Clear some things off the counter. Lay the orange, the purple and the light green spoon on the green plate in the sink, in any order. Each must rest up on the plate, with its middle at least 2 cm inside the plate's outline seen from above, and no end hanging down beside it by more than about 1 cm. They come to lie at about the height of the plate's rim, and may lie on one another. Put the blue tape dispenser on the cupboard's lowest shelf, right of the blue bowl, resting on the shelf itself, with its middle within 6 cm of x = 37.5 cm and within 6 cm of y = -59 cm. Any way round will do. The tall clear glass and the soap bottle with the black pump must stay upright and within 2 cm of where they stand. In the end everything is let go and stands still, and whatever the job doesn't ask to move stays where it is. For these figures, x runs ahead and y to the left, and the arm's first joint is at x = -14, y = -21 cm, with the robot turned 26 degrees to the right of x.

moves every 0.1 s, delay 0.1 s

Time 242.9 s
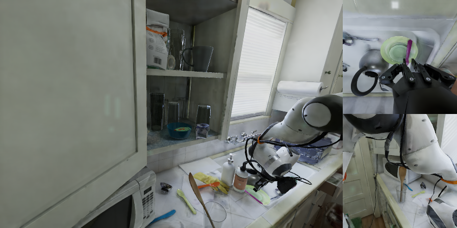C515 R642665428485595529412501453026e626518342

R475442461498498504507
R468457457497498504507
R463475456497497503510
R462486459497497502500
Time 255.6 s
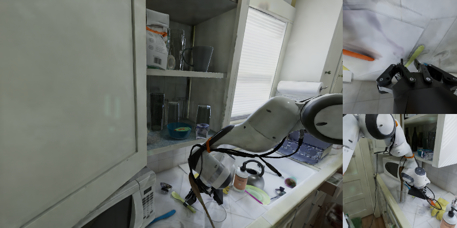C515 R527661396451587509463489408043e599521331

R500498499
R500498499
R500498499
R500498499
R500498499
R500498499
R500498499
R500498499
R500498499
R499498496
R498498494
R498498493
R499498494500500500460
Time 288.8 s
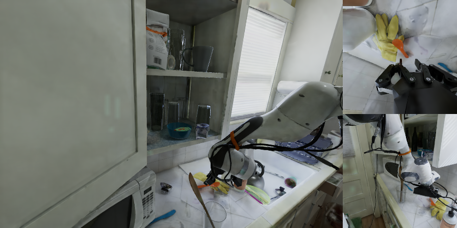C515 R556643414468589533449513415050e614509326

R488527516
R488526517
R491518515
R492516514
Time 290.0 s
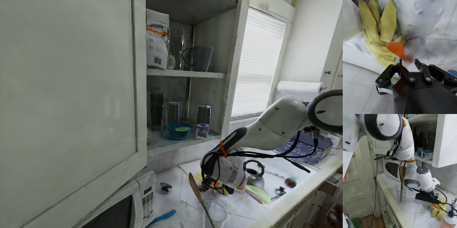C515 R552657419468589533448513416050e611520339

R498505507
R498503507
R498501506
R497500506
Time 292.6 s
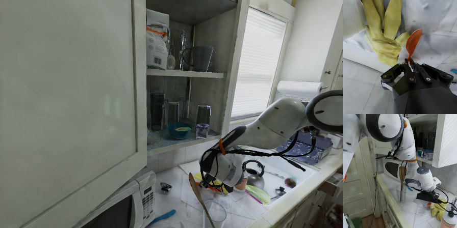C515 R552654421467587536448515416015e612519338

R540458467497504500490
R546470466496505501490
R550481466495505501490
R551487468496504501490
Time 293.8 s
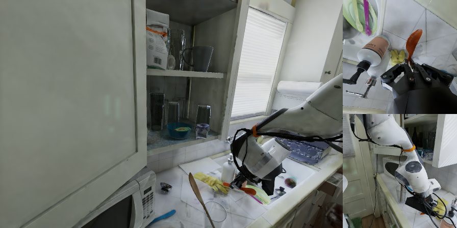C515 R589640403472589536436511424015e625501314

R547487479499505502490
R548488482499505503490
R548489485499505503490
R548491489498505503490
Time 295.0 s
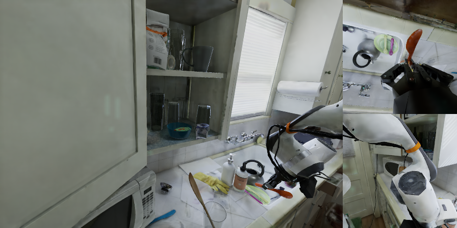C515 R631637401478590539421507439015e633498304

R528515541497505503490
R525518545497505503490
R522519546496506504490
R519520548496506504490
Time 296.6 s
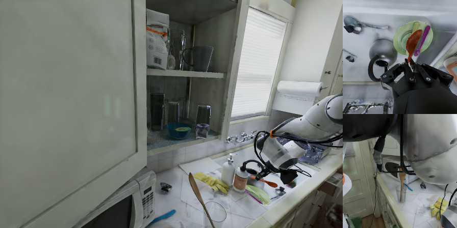C515 R651661443480590538412500452015e647521346

R504535513
R503529510
R503526508
R503523507
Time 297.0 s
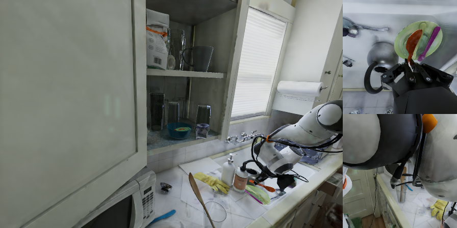C515 R652671445481591537411500454015e649528352

R503520506
R502517506
R502515506
R502514505
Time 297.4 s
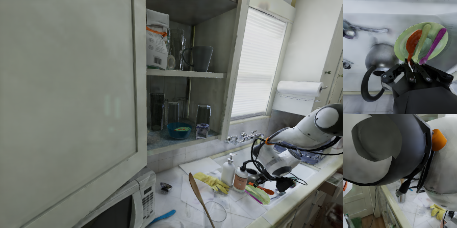C515 R652676446480591538411500454015e651532354

R502514505
R502514504
R502511504
R502508504
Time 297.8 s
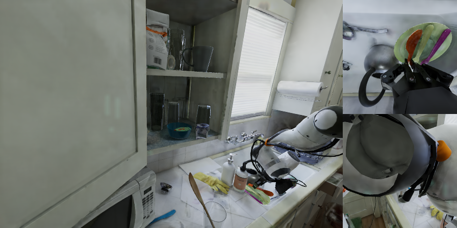C515 R652679446480591538411500454015e652535356

R502505504
R502504504
R501503503
R501503501
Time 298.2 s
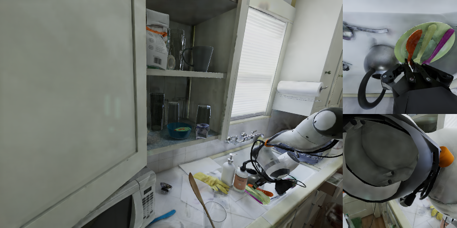C515 R652681447480590538411500454015e653536356

hold
hold
hold
hold
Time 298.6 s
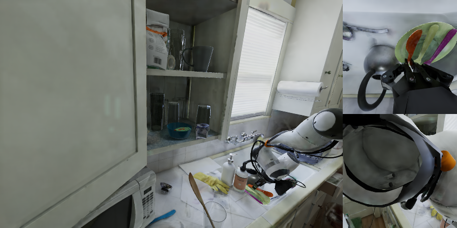C515 R653681447480590538411500454015e653537357

hold
R500499500499500500514
R500499500499500500511
R500499500499500500511
R500499499499500500505
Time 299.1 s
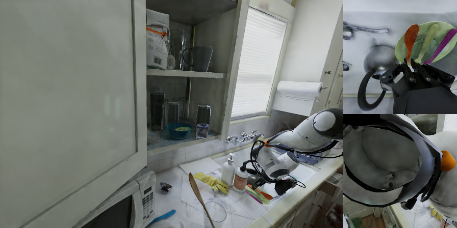C515 R653681447480590538411500454023e653537357

hold
hold
R498499499
R498499499
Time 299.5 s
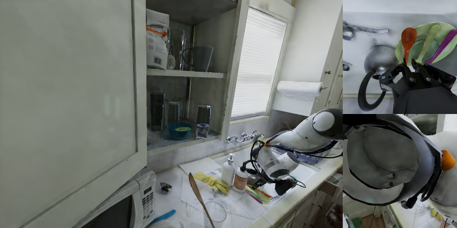C515 R653682447481591538411501454026e653537357

R499498499
R500498499
R500498499
R500498499
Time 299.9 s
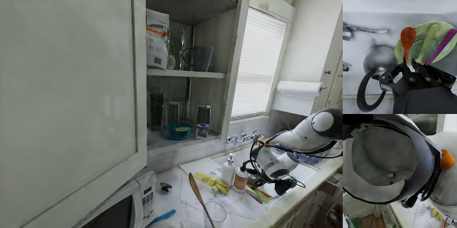C515 R653682447481591538411500454026e652537357

R499498499
hold
hold
hold
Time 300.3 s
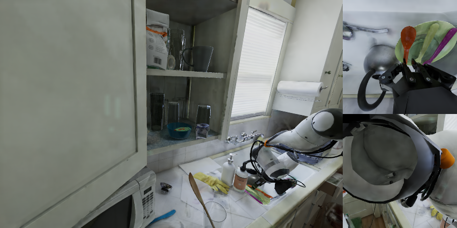C515 R653681447480591538411500454026e652536357

R500500498
R500500498
R500500498
R500500498
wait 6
R502488497
R503477494
R505459490500500500510
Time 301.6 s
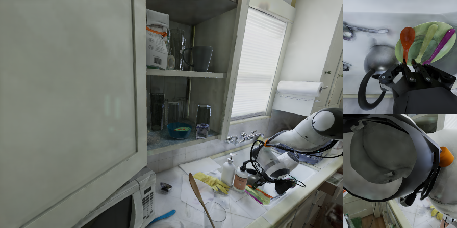C515 R653680447480591537411500454026e652535356

R507444486500500500510
R507434483500500500534
R506429480500500500525
R505428478500499500540
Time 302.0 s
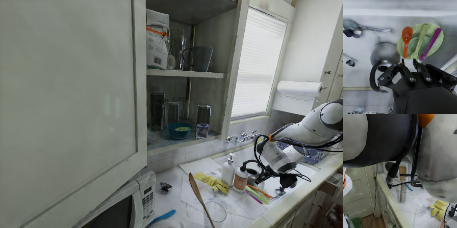C515 R656666445480590538411500454040e650525349

R505429477500499500540
R502450481500500500534
R500471487500500500526
R498489492500500500517
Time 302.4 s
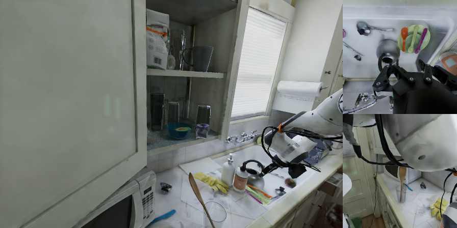C515 R658648440480590538411500454070e646513337

R498500497499499499509
R498503501
R499502504
R499500506
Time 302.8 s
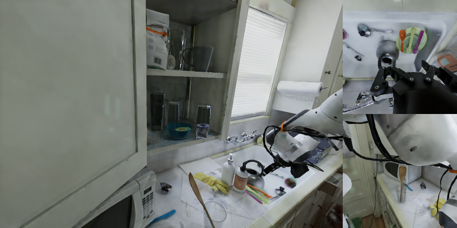C515 R657646437480591537411499453087e645510334

R500500506
R501500505
R501500505
R501500505
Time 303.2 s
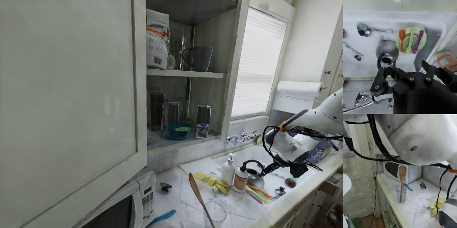C515 R657646437480591537412500453087e645510334

R501501505
R501502504
R501503502
R501503501
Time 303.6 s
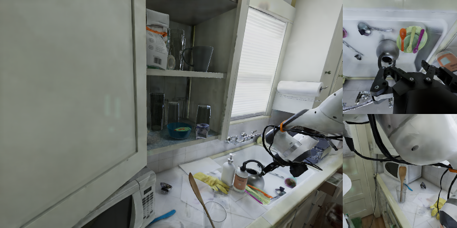C515 R657645438480591538412500453087e645511334

R500502501
hold
hold
hold
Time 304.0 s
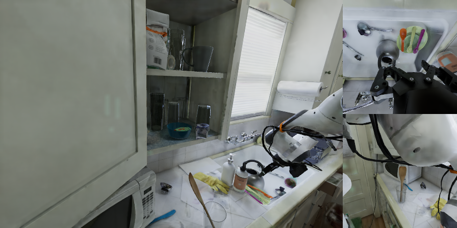C515 R657646439480591537412500453087e645511335

hold
hold
hold
hold
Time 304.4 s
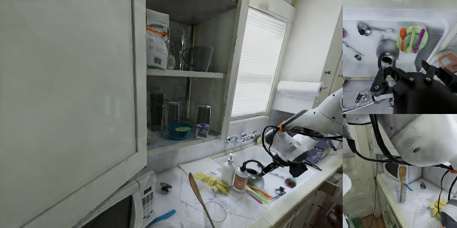C515 R657646439480591537412500453087e645511335

hold
hold
hold
hold
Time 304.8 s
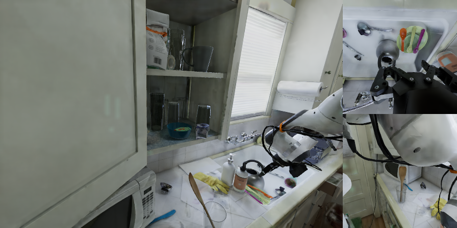C515 R657646439480591537412500453087e645511335

hold
hold
hold
hold
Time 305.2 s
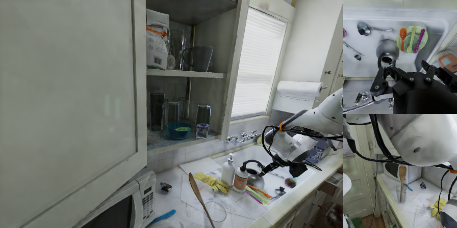C515 R657646439480591537412500453087e645511335

done
